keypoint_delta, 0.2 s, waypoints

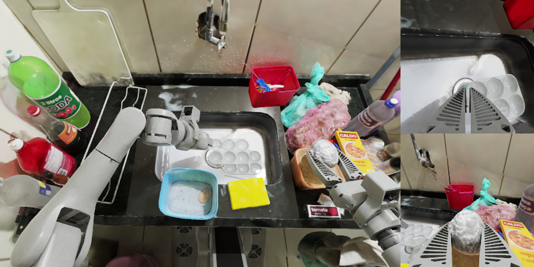R 357 593 222, -14 41 90, 99 0 16, 66. L 31 753 323, 40 88 24, 91 -36 -20, 8. Camera 735, 0 90 44, 100 1 0

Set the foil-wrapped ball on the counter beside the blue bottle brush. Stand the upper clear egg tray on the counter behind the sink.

R500498500512498504487499499 L500499500496502500504499498
